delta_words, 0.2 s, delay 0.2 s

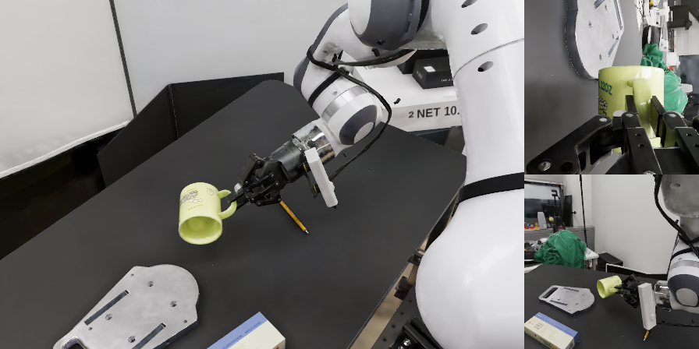R -55 704 705, -82 34 -46, -36 -93 -5, 18. Camera 851, 0 67 74, 100 0 0

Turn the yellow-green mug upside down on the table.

R left 1 up 7 away 4 tipaway 44 ccw 18 tipleft 26 close 17
